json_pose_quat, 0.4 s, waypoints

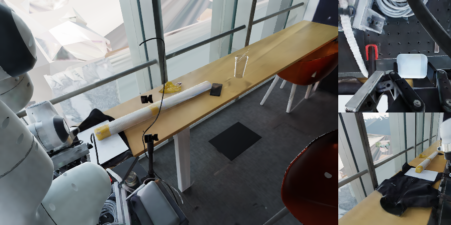R 306 -34 148, -24 1 -97, -2 100 1, 52. Camera -299 -121 863, 65 -39 -66, -57 -82 -7
{"arm": {"position": [0.306, -0.034, 0.148], "rotation": [0.122, 0.012, -0.992, -0.005], "gripper": 0.052}}

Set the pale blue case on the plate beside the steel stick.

{"arm": {"position": [0.270, -0.018, 0.126], "rotation": [0.105, 0.006, -0.994, 0.000], "gripper": 0.012}}
